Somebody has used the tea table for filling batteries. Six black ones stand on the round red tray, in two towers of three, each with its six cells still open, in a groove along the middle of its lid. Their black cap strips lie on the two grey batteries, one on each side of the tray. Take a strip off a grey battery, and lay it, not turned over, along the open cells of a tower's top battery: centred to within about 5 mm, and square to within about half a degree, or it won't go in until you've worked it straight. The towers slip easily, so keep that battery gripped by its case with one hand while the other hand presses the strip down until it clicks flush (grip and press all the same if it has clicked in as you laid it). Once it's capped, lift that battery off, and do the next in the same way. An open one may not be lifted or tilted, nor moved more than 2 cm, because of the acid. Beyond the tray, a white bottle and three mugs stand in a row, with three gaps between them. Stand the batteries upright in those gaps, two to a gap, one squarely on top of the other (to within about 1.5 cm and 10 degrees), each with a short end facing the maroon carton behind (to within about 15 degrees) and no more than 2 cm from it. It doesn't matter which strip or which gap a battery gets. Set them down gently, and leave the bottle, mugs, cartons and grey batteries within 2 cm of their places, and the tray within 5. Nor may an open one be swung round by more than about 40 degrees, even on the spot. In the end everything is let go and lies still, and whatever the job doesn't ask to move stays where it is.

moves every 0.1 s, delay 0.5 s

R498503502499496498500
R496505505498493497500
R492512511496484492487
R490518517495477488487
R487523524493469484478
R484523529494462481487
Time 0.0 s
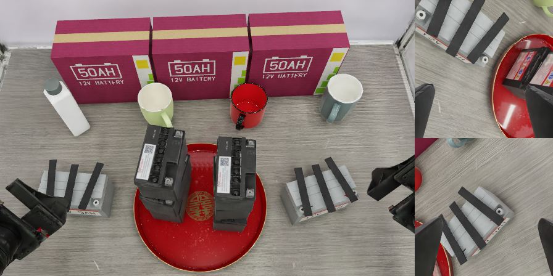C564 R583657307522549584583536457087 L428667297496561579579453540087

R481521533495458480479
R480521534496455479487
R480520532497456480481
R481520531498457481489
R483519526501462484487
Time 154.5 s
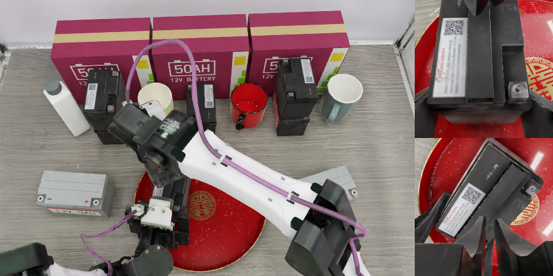C564 R478688321483593532590501544007 L478704312516524596599501483071

L500506499
L500506499
L500506498
L500506498
L500506498
L500506499
R498503500500499499500 L500506499
R497508499 L501506498
R497508499 L500506498
R498510498 L500506499
R499513499499499497500 L500506499
R499516499498499496500 L501506499
R500520500498500496500 L501506498
R500523500498500495500 L500506498
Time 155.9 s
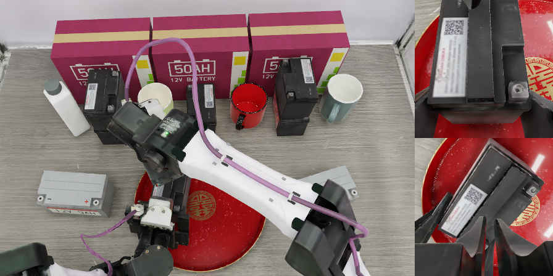C564 R477687321482593533590502544007 L478704312516524596599501483071

R501524499497500495500 L500506499
R501524499497500495500 L500506499
R503529498496500493500 L501506499
R504534497495500492500 L501506498
R508543494493499489500 L497513496496502505490
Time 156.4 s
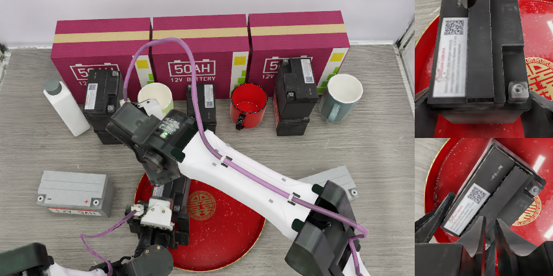C564 R477686321482593533590502544007 L478704312516524596599501483071

R512549491491499487500 L494520494494503508490
R524569482486499480500 L487533488490504515490
R537587474481500473500 L480545483486506521490
R548598466476500468500 L472555478483507526490
R560611457472500462500 L465566472479508532490
R568618451469500458500 L459572468477509535490
R500500500500500500500 L500500500500500500490
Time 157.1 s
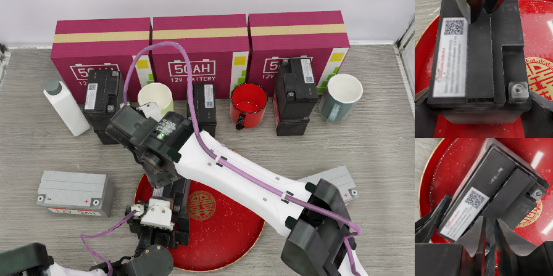C564 R478691321486594530590499544007 L478704312516524596599501483071

R500500500500500500500 L500500500
L499502499
R501504499 L498506498498501503490
R501504499 L498506498498501503490
R501504499 L498506498498501503490
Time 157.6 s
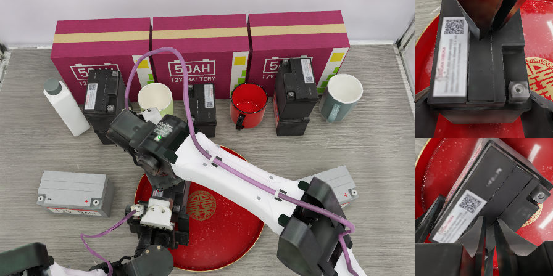C564 R478694320488595529590498544007 L478704312516524596599500484070

R498493502502500502500 L498506498498501503490
R494482505504500505500 L498506498498501503490
R492472508506500508500 L498503498498501503490
R489463510509500510500 L498499498498501503490
R491468509508500509500 L499498498498501503517
R492477508506500507500 L499499499499501502517
R502488506505501504500 L498499499500501503516
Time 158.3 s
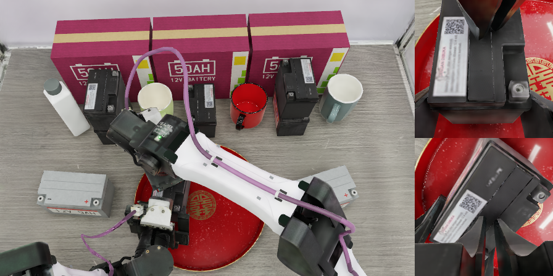C564 R478692321486594530590499544007 L478704312515524596599500484070

R512495505504503502500 L499492503
R534495505506505501500 L499489504504499500500
R552491506509508501500 L499487505505498499500
R568487509512511502500 L500486507501498500500
R576483516514513504500 L500485510498498501500
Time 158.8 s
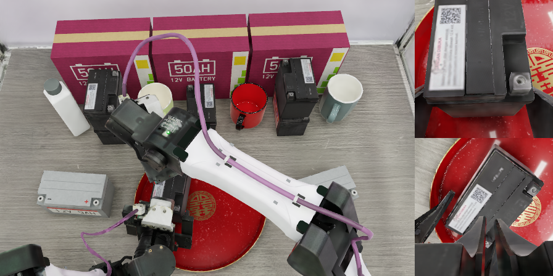C564 R476682322478591536590504544007 L478707311517530594598502481086

R579484518516513504500 L502484516491499502500
R579487517515513502500 L506485520484500503500
R579491515515512501500 L507491519479502505500
R579492515514511500500 L505498514476503508500
R581494514513511499500 L503505505478504508500
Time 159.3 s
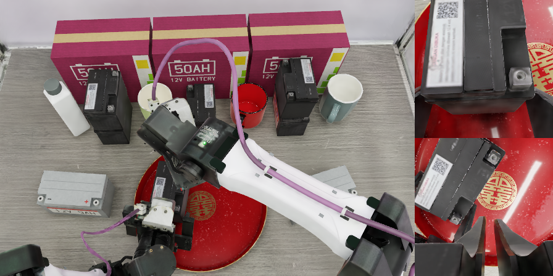C564 R495678319481588543593502537007 L477707311516531594598503482086

R582493513513510498500 L501507500481504507500
R580494512512510498500 L500506497487503505500
R578496510511509498500 L500504497492502503500
R565498509509506498500 L502500500496501501500
R553501508507503498500 L503497502
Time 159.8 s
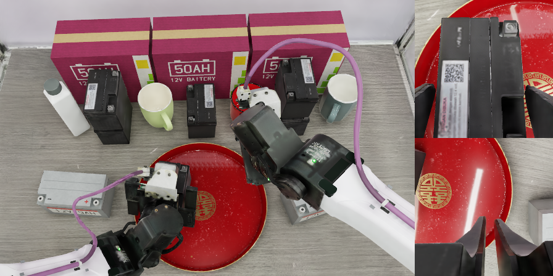C564 R528670322486578560598503520007 L479701320514548587599502483086

R534505508504499498500 L504494504
R522508508502497499500 L505493506
R509510508500496499500 L505493506502499498468
R501511508499496499500 L504495504502499499468
R497512508499496499500 L501498502501500499476
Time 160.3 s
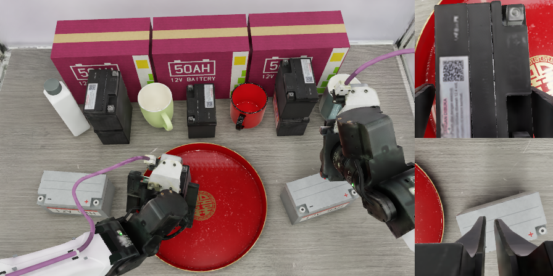C564 R559663324498567574600501501007 L478704318513559580598505480086

R498512507499497500500 L500499501501499500484
R498512507499497500500 L501499501501500500484
R498512507498497500500 L500499501501500500483
R499510506
R499507506
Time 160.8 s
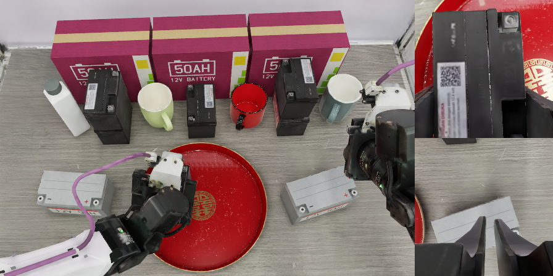C564 R565662325499565576600500501007 L479702319514558580598504480072

R500505504 L504489506504499497490
R500503501 L508479510507498494490
L510469512508497492490
L511459515510497490490
L510456513509497491490
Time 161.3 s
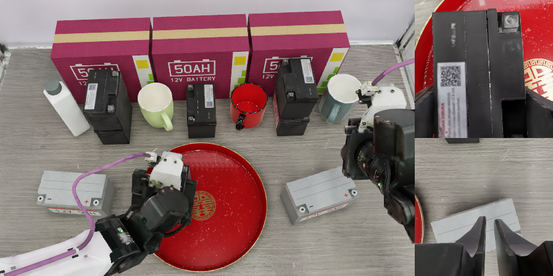C564 R565664326497566575600500504007 L479702319514558580598504480072

L509453512509498492490
L508454510507499494490
L506454508507499495490
L505458507506500495490
L504462506506500496490
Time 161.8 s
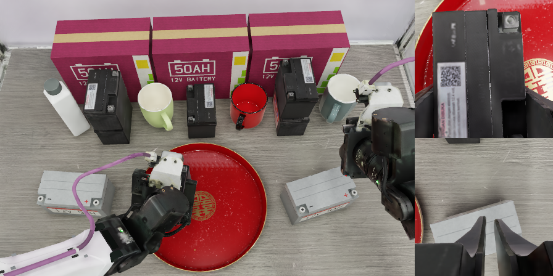C564 R565665327497566575600500504007 L479702319513559579598504481072

L506462508508500494490
L508462510509500493490
L509462512510499493490
L509462512510499493490
L509462513510499492490
